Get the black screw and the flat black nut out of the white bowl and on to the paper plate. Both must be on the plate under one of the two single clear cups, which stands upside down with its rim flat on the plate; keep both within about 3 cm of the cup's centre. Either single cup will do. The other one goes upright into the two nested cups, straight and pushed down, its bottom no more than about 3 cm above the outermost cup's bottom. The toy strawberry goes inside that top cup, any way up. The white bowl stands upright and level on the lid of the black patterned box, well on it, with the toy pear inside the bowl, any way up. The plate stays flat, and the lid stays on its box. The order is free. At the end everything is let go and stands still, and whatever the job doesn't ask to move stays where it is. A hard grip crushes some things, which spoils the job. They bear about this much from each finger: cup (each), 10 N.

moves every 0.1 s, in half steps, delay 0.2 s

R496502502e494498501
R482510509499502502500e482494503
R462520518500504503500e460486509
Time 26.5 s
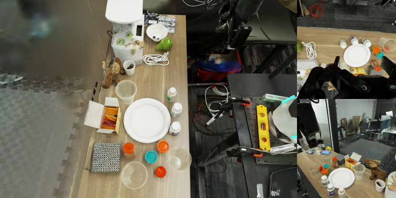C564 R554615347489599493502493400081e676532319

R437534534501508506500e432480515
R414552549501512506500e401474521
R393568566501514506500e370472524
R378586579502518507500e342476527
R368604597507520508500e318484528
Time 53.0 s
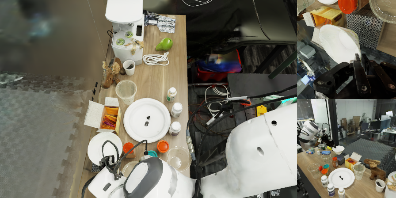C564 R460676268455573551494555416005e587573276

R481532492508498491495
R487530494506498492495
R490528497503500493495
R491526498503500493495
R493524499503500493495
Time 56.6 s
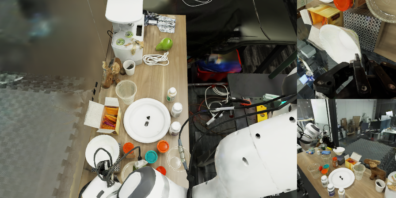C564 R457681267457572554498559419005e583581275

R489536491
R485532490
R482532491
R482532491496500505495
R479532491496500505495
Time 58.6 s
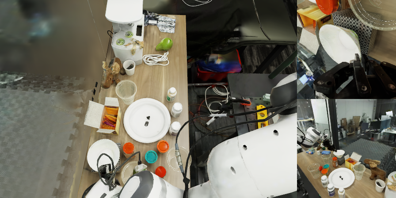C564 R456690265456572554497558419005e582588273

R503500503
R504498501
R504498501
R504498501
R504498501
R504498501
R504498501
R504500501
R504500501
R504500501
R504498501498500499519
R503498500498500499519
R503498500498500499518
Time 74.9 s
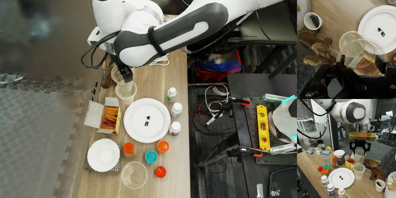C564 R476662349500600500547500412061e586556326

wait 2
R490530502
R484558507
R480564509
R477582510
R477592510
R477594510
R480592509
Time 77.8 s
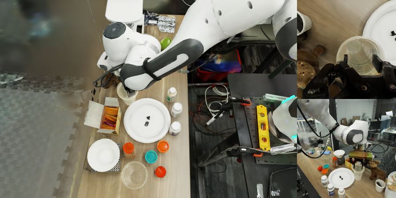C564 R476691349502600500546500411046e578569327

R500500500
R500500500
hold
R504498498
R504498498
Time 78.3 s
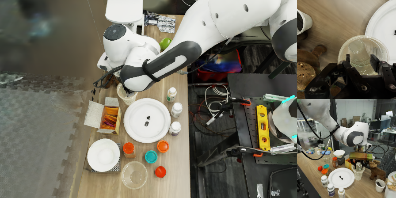C564 R475693349500600500546500411042e578570327

R508456493500502500522
R512414489500502500522
R535408469500510497520
R561416446500516497511
R589436428499522494500
R591460435501520493500
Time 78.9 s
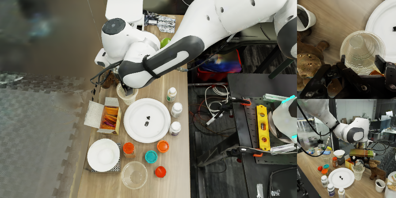C564 R474686349498600500545501411062e579567327

R594470434502522494500
R594476434503524497500
R599478428501528498500
R587478439501524498500
R587478434501524498500
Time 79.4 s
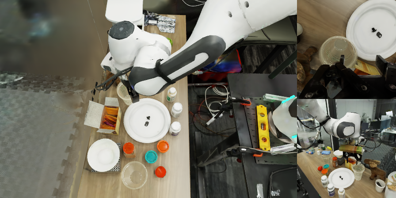C564 R483681337500600500535500406063e586557321

R585478430501528498500
R587482421501530498500
R575484432501526498500
R575486429503526500500
R573488428502530501500
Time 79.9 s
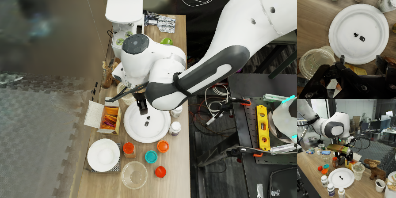C564 R493681325501600500523499403063e591550316

R575490419502532501500
R567490433500528500500
R566492430501528498500
R565494429501530498500
R567496420501534498500
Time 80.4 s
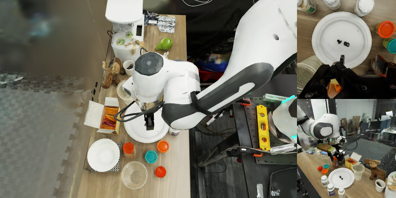C564 R501682311500600500508500400063e596546311

R559494432502528501500
R556496430502528501500
R556500427500530500500
R557502420500534500500
R550500435500528500500
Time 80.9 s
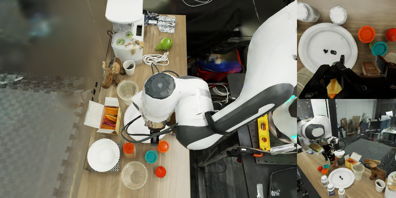C564 R507684297500600500493500400063e598545305

R544506433501530498500
R539512429501532498500
R534518422503534500500
R529520436503528500500
R519532435503528500500
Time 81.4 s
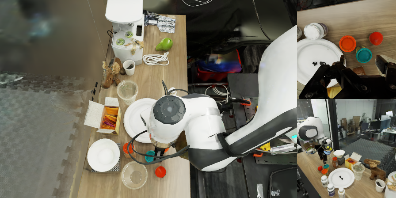C564 R511686283501600499477499403063e599545300

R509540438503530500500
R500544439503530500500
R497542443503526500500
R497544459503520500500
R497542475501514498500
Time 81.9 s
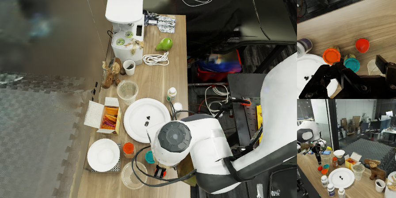C564 R514692270500600499462499407063e598548293

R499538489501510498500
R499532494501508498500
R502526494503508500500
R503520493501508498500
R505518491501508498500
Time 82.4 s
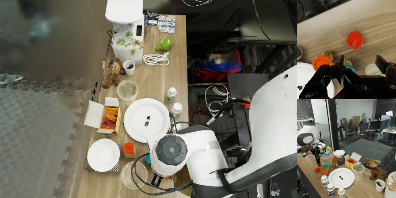C564 R513699267500600500457500410063e594554289

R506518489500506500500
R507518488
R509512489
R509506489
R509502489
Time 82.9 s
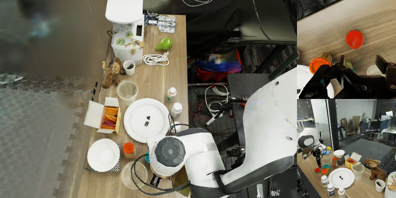C564 R512703267500600500456500410063e592556288

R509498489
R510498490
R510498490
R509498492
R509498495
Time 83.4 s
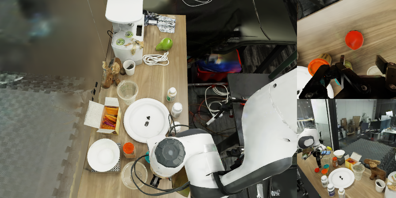C564 R512704266500600500456500410063e592557288

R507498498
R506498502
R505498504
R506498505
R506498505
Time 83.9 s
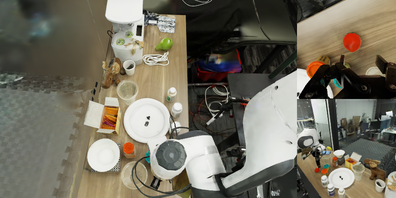C564 R512704265500600500454500411063e592557287

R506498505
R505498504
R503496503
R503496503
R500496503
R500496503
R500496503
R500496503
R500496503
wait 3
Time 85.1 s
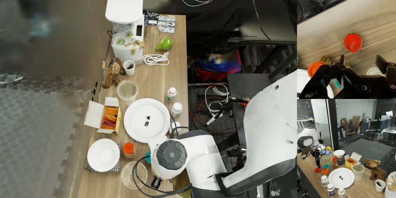C564 R513704265500600500454500411063e592556287

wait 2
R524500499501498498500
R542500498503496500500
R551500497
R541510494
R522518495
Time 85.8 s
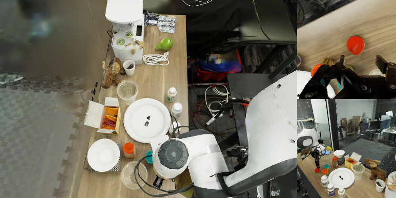C564 R516704266502600500455501411063e593556287

R508526496
R498526496
R492528494
R489532491
R488534490
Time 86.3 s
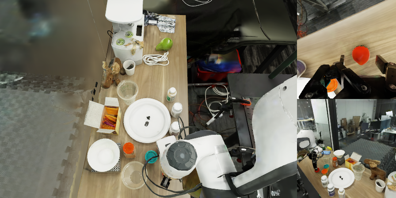C564 R522706266503600501456502410063e594554287

R489538488
R487536487
R486530486
R484526487
R483520486
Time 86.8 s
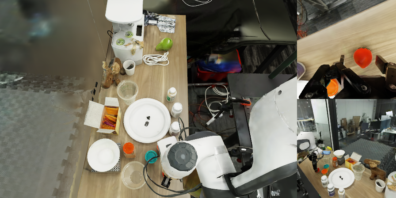C564 R522709267503600502456503410063e593556286

R483518486
R483518486
R483518486
R484516487497500503460
R488514490499500502460
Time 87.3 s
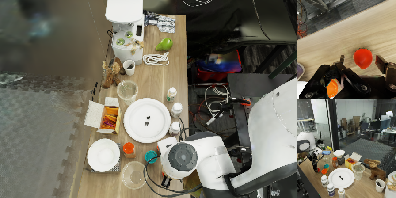C564 R522710266502600502456502410063e593557286

R489508494499502502460
R494502498500502500460
R497500500500502500460
R500498500500500500463
R502498501500500500463
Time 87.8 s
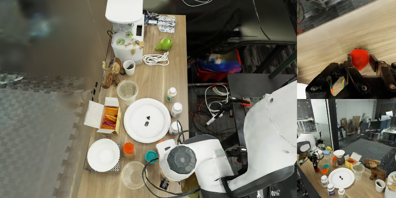C564 R520712265500600501456501410038e591559285

R503498503500500500463
R503498503
R503498503
R503498503
R503498503
R503498503
R503498503
R503498503
R503498503
R503498503
R503498503
R503498503
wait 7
R499454502
R497412503
R489376520500496497490
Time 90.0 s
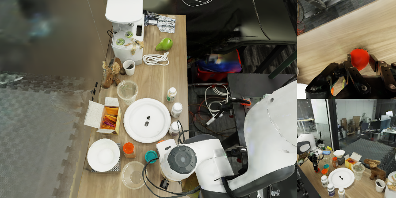C564 R520711265500600501456501410038e592558285

R487352538501492496490
R481374559503486497490
R478406575503484497490
R476440584503482497490
R482470567504484495490
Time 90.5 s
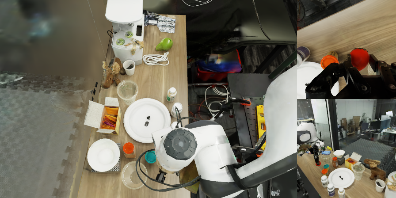C564 R515692270499600499457499410038e599548291

R476480568504484495490
R471482569505482497490
R460476576505480497490
R464478561504482495490
R459476564503482497490
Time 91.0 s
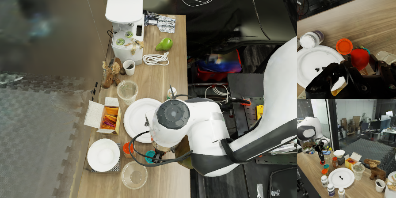C564 R511685284499600499464499407038e601545298

R455476566503482497490
R450474575503482497490
R458478561504484495490
R456480565504484495490
R452482566504482495490
